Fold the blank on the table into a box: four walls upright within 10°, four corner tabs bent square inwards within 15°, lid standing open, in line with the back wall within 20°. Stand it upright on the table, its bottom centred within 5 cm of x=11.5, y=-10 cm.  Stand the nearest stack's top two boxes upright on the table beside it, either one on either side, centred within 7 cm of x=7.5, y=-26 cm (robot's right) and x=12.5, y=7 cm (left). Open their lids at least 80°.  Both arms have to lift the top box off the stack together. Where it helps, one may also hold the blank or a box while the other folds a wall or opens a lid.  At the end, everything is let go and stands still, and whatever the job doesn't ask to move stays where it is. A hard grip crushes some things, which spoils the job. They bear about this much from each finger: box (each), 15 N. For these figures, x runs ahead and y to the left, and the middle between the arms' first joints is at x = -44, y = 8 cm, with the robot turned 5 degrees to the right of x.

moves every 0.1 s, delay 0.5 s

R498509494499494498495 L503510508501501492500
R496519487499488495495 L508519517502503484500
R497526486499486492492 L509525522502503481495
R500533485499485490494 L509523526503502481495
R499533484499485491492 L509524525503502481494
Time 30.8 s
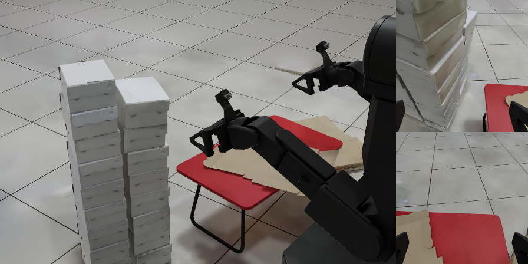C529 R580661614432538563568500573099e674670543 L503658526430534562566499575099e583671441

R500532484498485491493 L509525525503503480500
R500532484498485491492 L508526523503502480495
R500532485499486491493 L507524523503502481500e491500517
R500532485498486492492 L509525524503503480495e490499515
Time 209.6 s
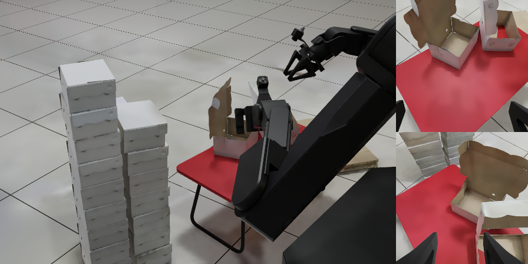C529 R565654602422562489487501599043e681630605 L540665551491559580599500511099e526640438

hold
hold
hold
R490497490500499501500 L490497490
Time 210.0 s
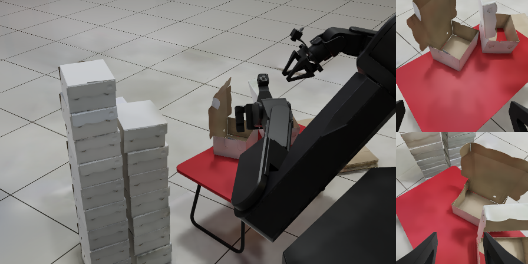C529 R564653601422561489487501599043e679631605 L540663551491558581599500511099e526640437

R479492480499497502500 L481493480501500500500
R471487470499495503500 L473492472501499501500
R482490480500497503500 L483496483
R484491482500497503500 L487496485501499500500
R482493481499497502500 L486493483
R473488473499496503500 L476493473501499500500
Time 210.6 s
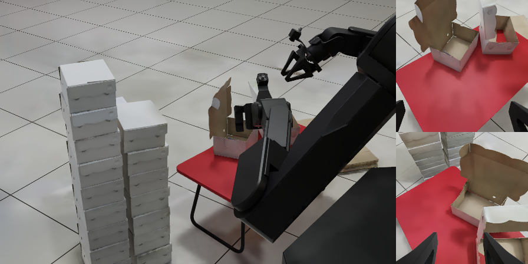C529 R562653600422561489486501599043e677632605 L538662548491557582599500511099e525638435

R482492483499498502500 L481495482
R484493483499497502500 L484497484
R481493481500497502500 L485495483501500499500
R472490474500496503500 L473494473501498501500e503478473
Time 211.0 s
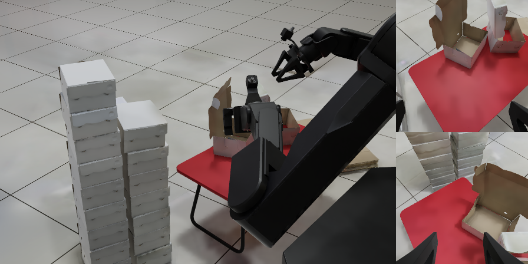C529 R554649591420559485482501598043e669635604 L531659541490555583599500512099e524632425

R470492474499496503500 L470495472e504476473
R471497479499498501500e468510489 L470497475500497500500
R471501482498498500500e468509488 L467497475500497501500
R469502480497498501500 L465499475
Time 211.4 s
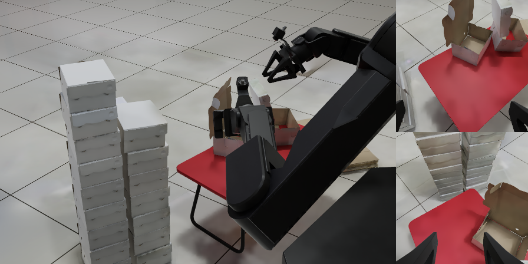C529 R546646583419556481478501598043e660638603 L525656533490554584599499512099e523624416

R468504484499498501500 L463501477499497500500
R468507484499498501500 L461501479500496500500
R467509485499498500500 L459503481500496500500
R468511485499498499500 L458504483499496500500
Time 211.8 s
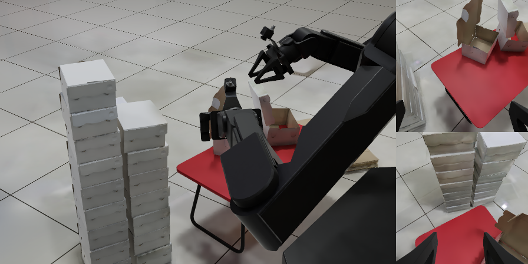C529 R535642572418553477472500596043e647641600 L516652524490551586599500512099e524615407

R467511485499499500500 L456503485500495501500
R467511485499499500500 L455501487501495501500
R467512484499498499500 L453499488500495501500
R470511487500498499500 L455500489500495501500
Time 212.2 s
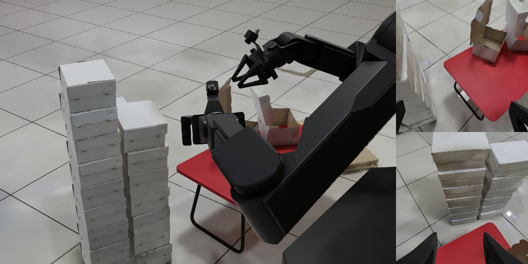C529 R524642565418550473469500595043e636642596 L507650517489549586599500512099e524606401

R480510494 L467500493501496500500
R484510497499500499500 L473500495501497500500
R485510497 L477500497
R484509496 L476499498501497500500e499509505
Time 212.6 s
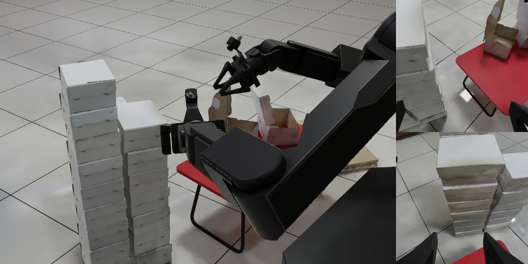C529 R510644556417547469465501594043e623641590 L493652510488549586599500514099e524603400

R487506495500499499500 L480500500502497499500e499510505
R490506497 L486501503503498499500
R492506501 L489505502
R493507500 L490504502
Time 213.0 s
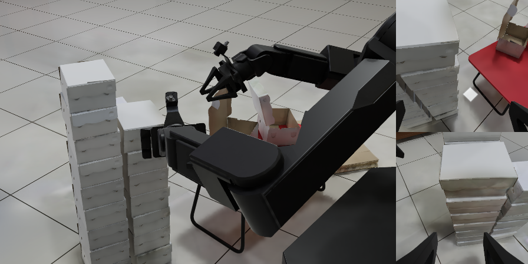C529 R503645551418546467463501593043e616640587 L484652507486550586599500516099e523603401

R493506499 L491502503
R493505499500500499500 L491503504
R493505499 L491503504
R495505501 L494503505
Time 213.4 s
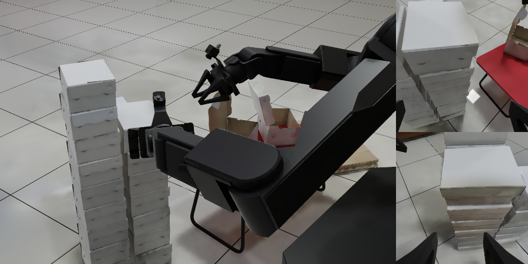C529 R497646548418546466462501593043e611638585 L477651505483549586598501519099e523604402

R498505503 L497503505
R500505503 L499503505
R500504503 L500503505
R500504503 L500503504
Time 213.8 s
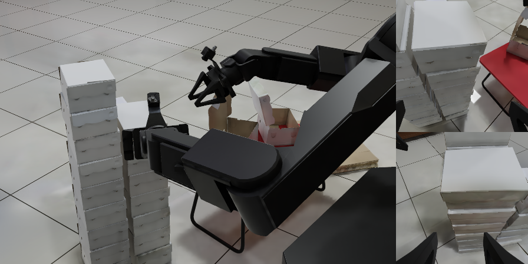C529 R495647547418546466462501592044e608637584 L474650504483548586598501519099e523604402

R500504503 L500503502
R500503503
R500502502
hold
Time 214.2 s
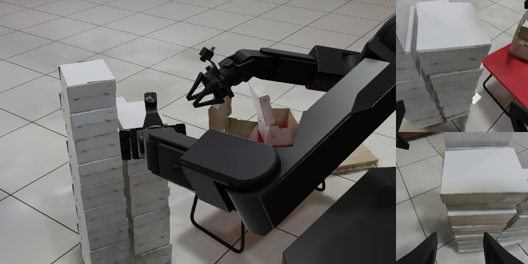C529 R494647546418546466462501592044e607637583 L472650504482548586598501520099e523604403

hold
hold
R494508500499499502500 L496510510504500501500
R489516499498499504500 L491520520507499501500
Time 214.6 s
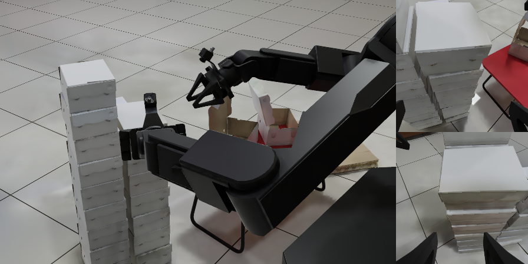C529 R494648547418547466462501592044e607637583 L472651505483548586598500520099e522606404

R487523499498501502500 L490526524508499499500
R485526495498500502500 L489523525507499499500
R483528493497499504500 L482519524506498500500
R482526494 L484511523504498500500
R483519497499501499500 L488507520
R484506495 L489501516
